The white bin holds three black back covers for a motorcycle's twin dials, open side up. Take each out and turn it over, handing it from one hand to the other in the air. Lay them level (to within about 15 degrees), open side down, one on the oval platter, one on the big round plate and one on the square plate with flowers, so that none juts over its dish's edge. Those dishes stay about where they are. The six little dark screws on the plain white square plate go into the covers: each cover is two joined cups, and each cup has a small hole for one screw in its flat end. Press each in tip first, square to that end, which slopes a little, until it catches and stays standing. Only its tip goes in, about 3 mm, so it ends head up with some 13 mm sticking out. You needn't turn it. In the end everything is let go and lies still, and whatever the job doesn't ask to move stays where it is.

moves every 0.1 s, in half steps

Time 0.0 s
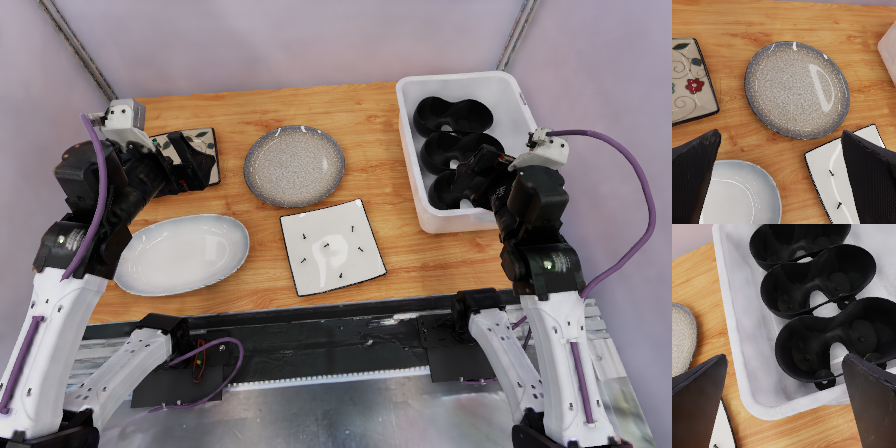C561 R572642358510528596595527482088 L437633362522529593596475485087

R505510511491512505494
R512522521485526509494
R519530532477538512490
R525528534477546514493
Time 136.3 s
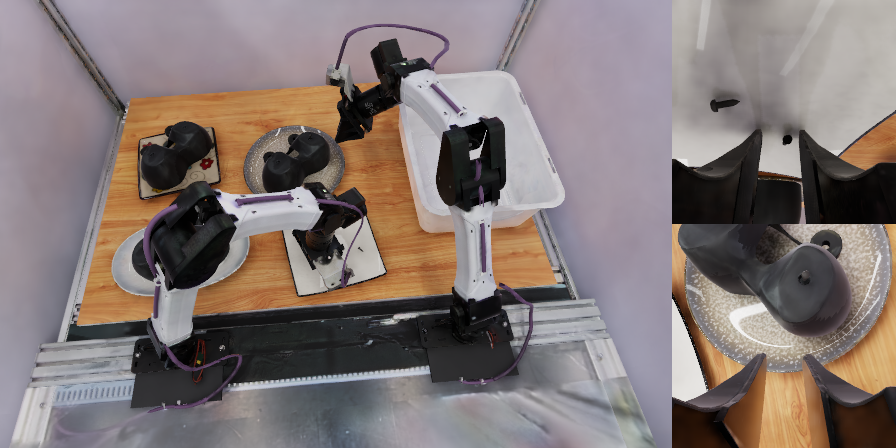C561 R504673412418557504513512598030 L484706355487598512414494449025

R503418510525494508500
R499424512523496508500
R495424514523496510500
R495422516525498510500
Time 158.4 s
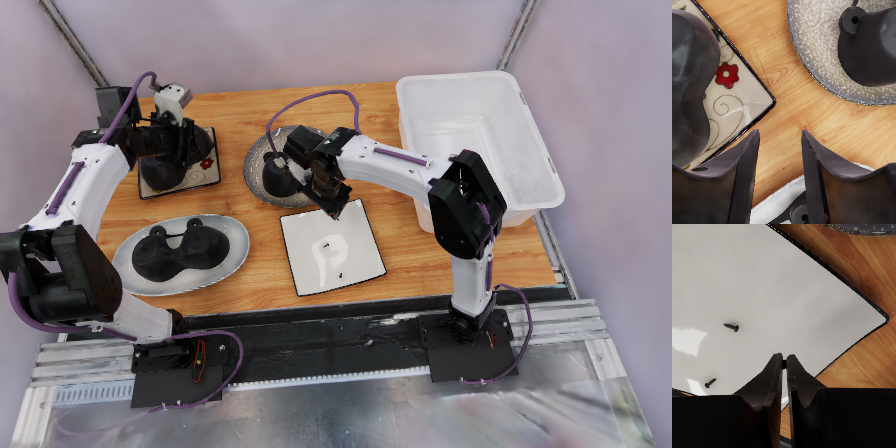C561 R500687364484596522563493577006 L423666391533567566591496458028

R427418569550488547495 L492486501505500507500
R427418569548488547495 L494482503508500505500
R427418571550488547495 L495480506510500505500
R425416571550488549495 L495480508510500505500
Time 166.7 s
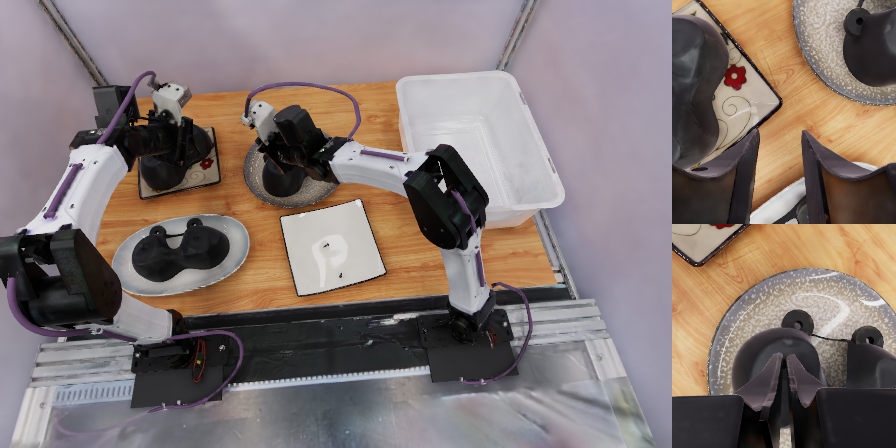C561 R464675398434548557556482581006 L422664391532566568591500458028

R506516497
R506516499
R506516501
R508520501
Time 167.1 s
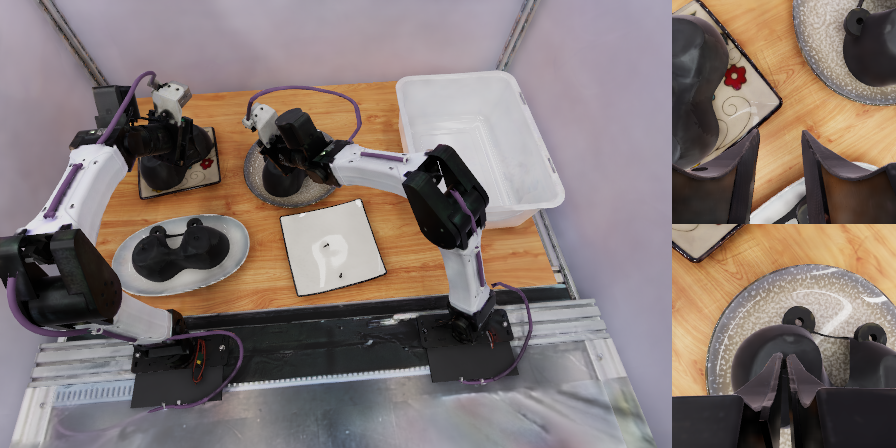C561 R464677398434548558556482580006 L422664391532566568591500458028

R515536495496500496495
R519550490491500489495
R519548488491498489495
R522556484487498485495
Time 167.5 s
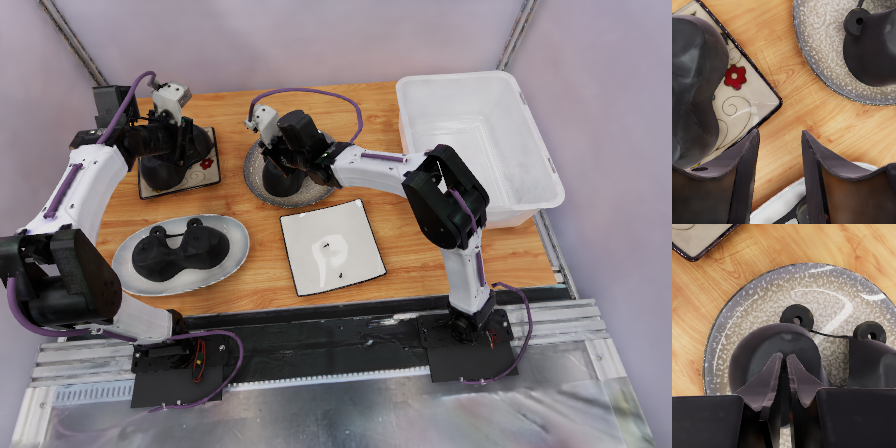C561 R465678398434547558557481580006 L422664391532566568591500458029

R526564482486500483495
R528570481486500483495
R530574479484500480495
R532578477482500478495
R532578477482498478495
R534582475480498478495
R535586473480498476495
R535586473480500476495
R537586473480500476495
R535586473480498476495
R535586473480498476495
R535586473480498476495
R535586473480498476495
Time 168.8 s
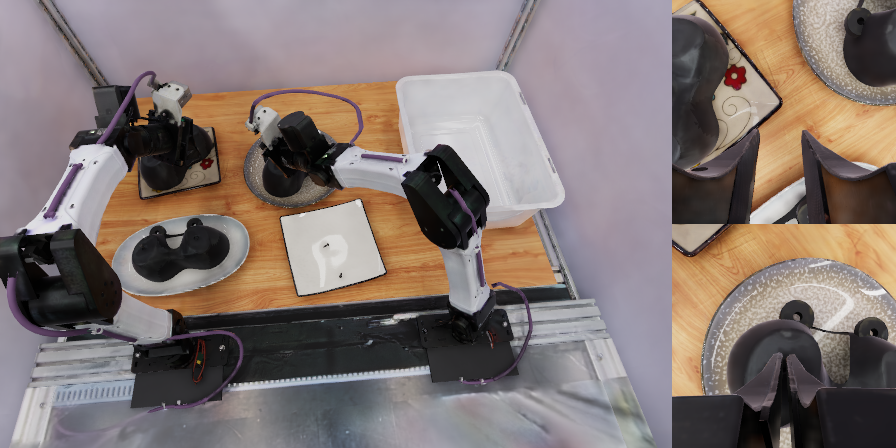C561 R466679398434548558557481580006 L422664391532566568591500458029

R535584473480498476495
R534582475480500476495
R534584475480500476495
R534584475480500476495
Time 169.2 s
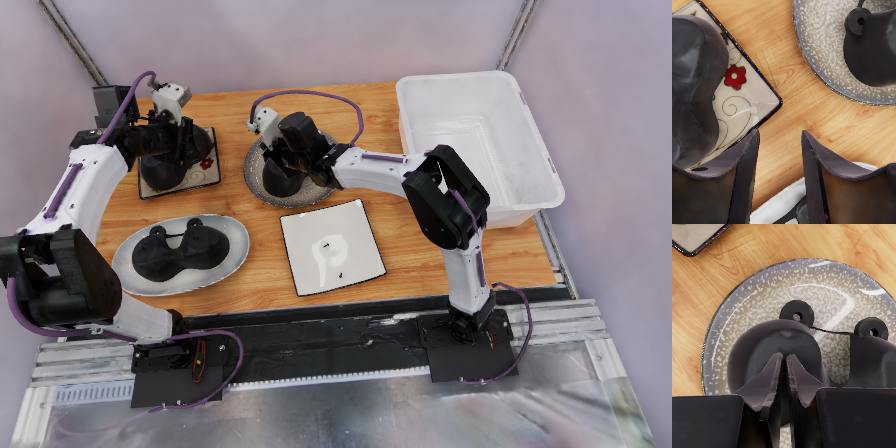C561 R466679397434548558557481580006 L422664391532566568591500458029

R524556484485500485514
R513528491493500491510
R511526493493500491509
R496492502502500502515
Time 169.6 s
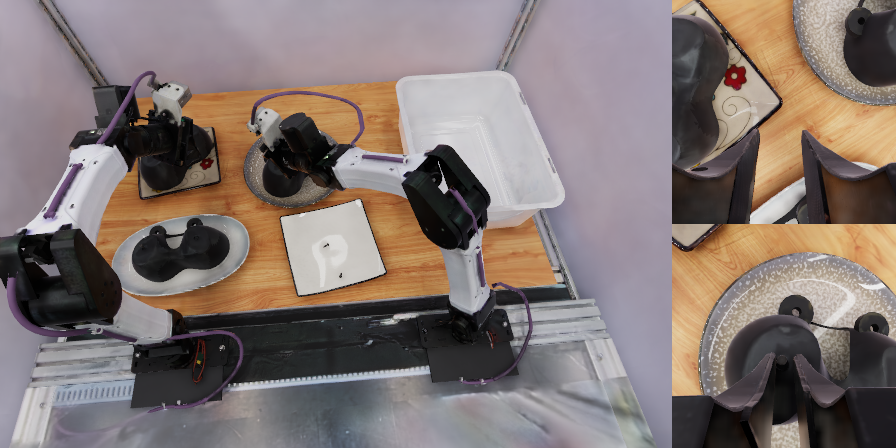C561 R467680397435549558557481580017 L422664391532566568591500458029

R485466509507498511514
R483464510509498511511
R481450512511498513500
R478434516514500517500
R477432512511500513500
R475430510509500511500
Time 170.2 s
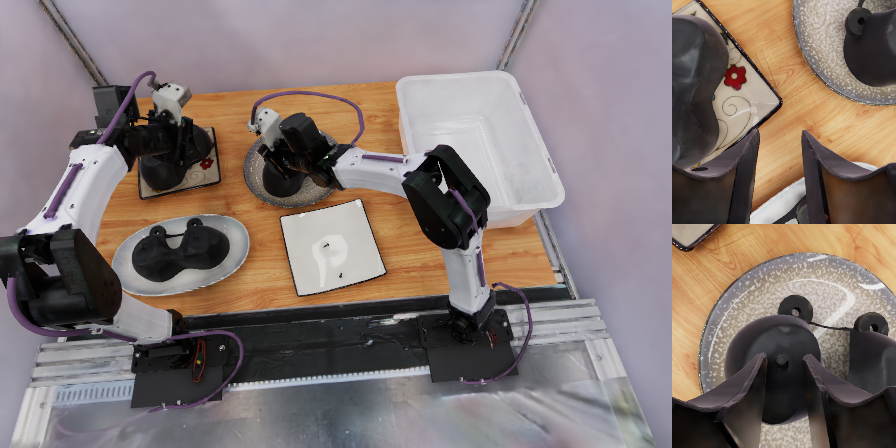C561 R467680397435549558557481580030 L422664391532566568591500458029

R473422506505498509500
R474416504503498506500
R484402500503498506500
R492394495503496508500
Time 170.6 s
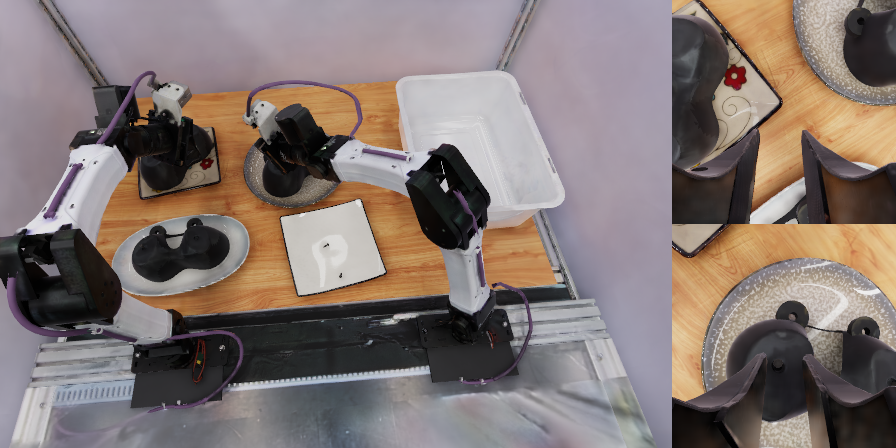C561 R466675398436551557557481580030 L422664391532566568591500458029

R522406504501486508500
R544410518499476512500
R550416527499472514500
R563430538499468512500 L523508486498504504500
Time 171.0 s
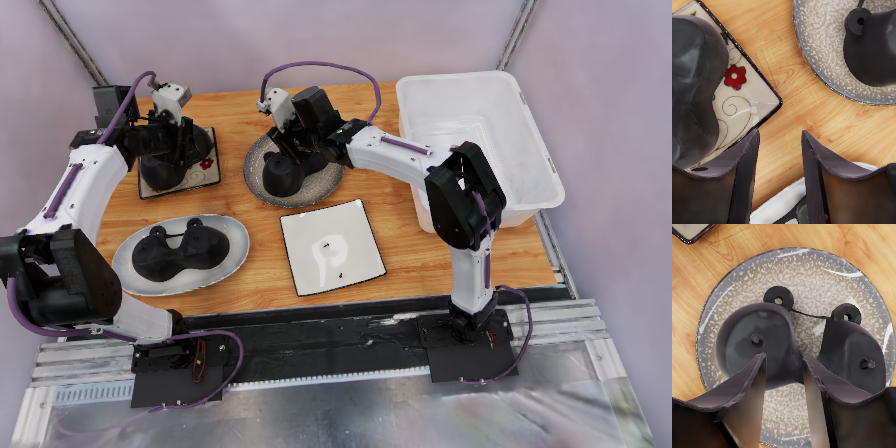C561 R475670400433554551553486584030 L422664391532566568591500458029

R559442530499462512500 L549516472493510507500
R554444523497454512500 L572522459489516509500
R552438523499450512500 L581530445487518511500
R556432527501450514500 L576534437485516513500
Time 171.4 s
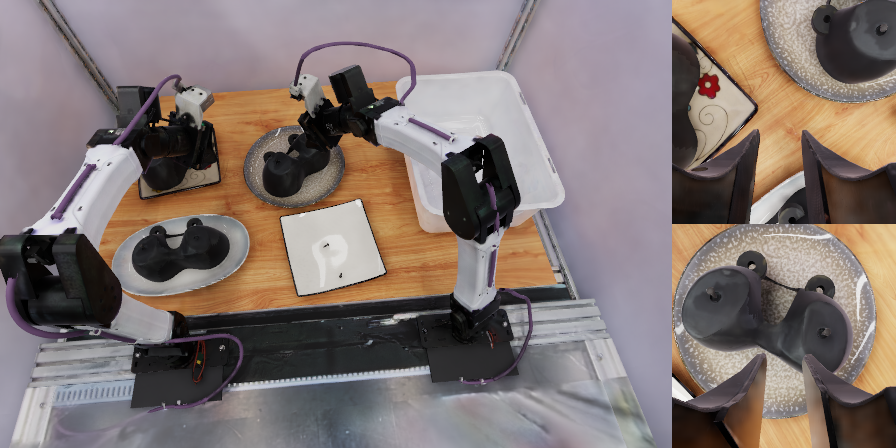C561 R487670405428557539544493590030 L432665389536568564587501450029

R554444525499450512500 L571536432485514513500
R556470519493448509500 L570538434483512514496
R559490518489448507500 L568540434483512514500
R563498514487448505500 L566540434483512514500
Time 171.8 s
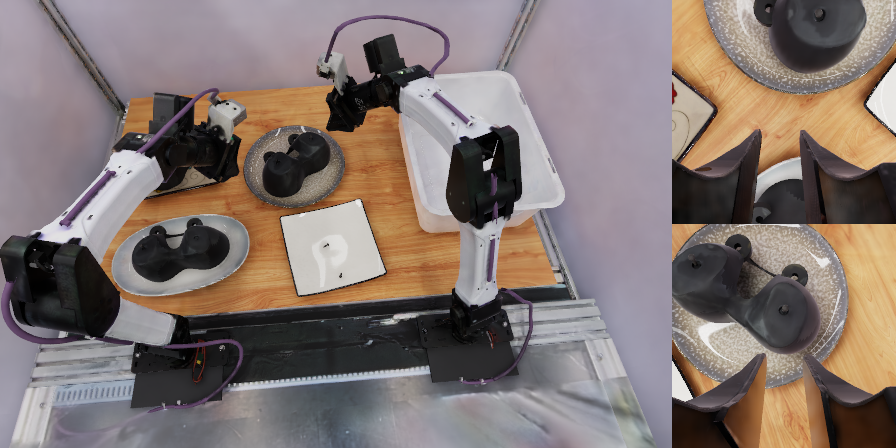C561 R501664414420556524527497596030 L447668381538574556580504440026

R538494500491458505500 L565540432483510514500
R511488485495468508500 L565540432483510514500
R491488471497476508500 L563540434483510514500
R476482476499480510500 L562542436481510514500
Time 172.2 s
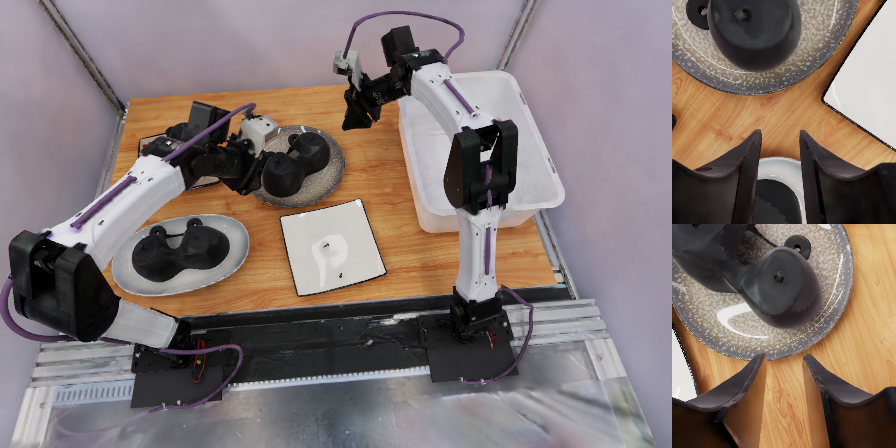C561 R508666415419557513517502598030 L459671374539578548573505432026

R475478488503484510500 L560546437480510516500
R474476494505488511500 L560548441480510516500
R478480498505490509500 L564546444480510516500
R484490498503494506500 L565536448482510516500
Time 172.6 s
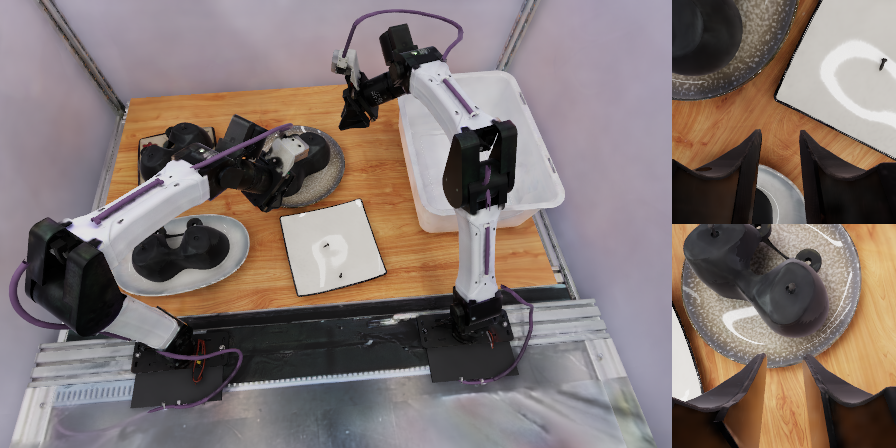C561 R505663413417554509512502599030 L471677365538585537566503425026

R492494501 L565528452487510515500
L567524454487510515500
R501502506 L565526452487510515500
R501504506 L560526455487510515500
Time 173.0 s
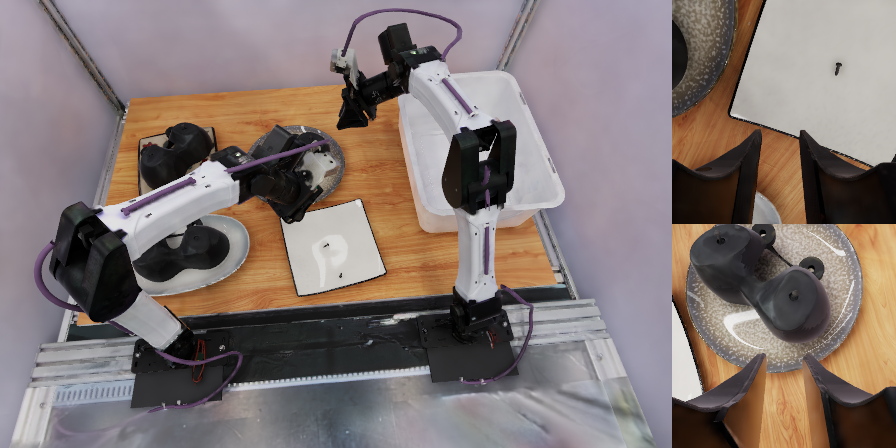C561 R504663413416553508511502599030 L483680359536588529559502419026

R501502506 L539522466489506513500
R501502506 L529518469491504511500
R502500504 L523514474493502511500
R502502504 L525512474493502509500
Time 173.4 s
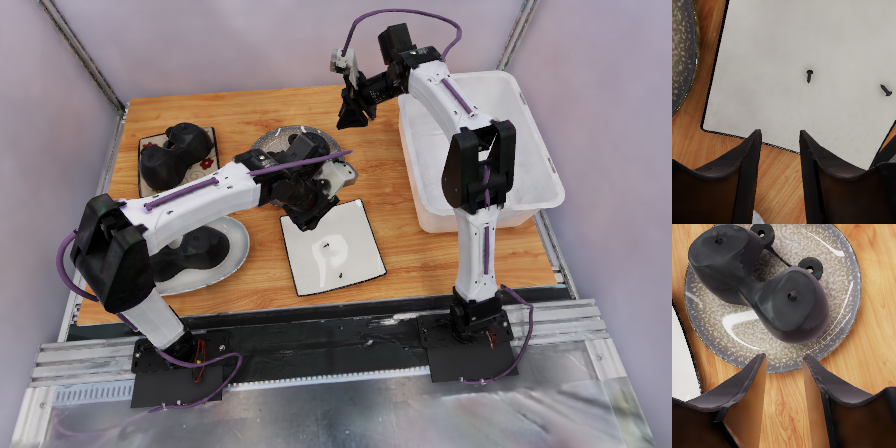C561 R504663413416553509511501599030 L490682355534591524555501417026

R502502502 L525514474493504509500
R504502502 L516514477493502509500
R504504500 L512512481495502510500
R504504500 L510510483495500508500
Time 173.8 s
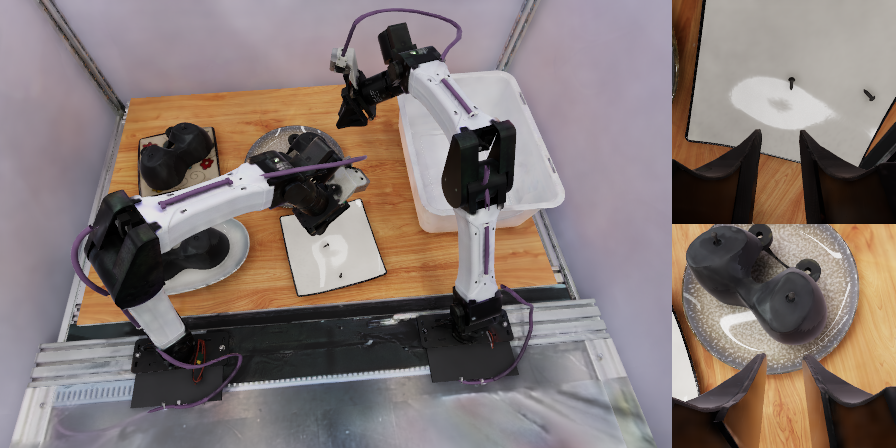C561 R504663414415553509511500599030 L494683352533592521553501415026

R504504500 L510510483495502508500
R504504498 L508510483495500508500
R504504498 L507510485495502508500
R502504498 L503508486497500508500
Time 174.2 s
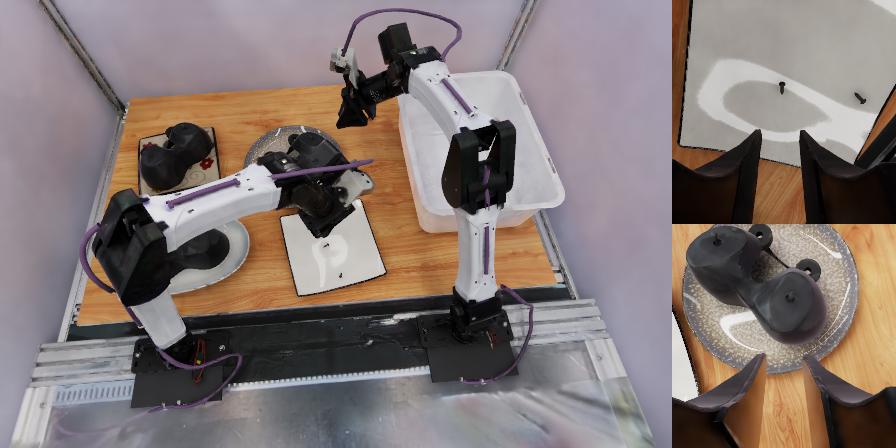C561 R504663414415553509511500599030 L496684351533592520551500414026

R502504498 L497508490497500508500
R502504498 L495506491497498506500
L493506491497498506500
L493506491497498506500
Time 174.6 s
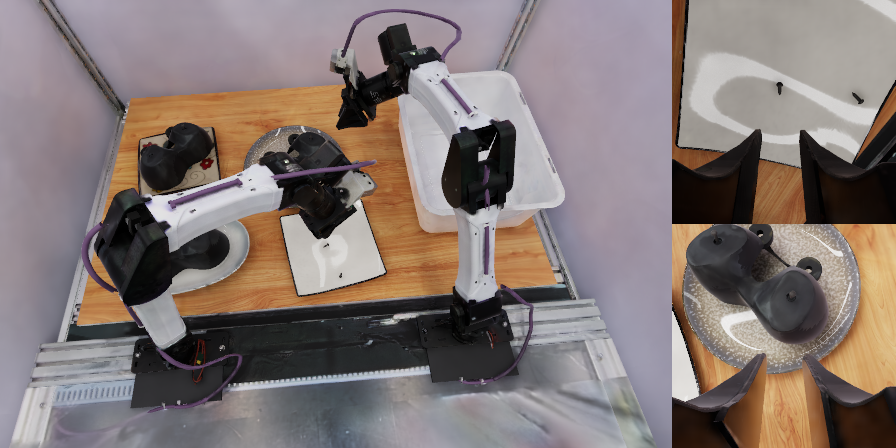C561 R504663414416553509511501599030 L496684351532593519551500414026

L493506493497498506500
L495506493
L496504496
hold
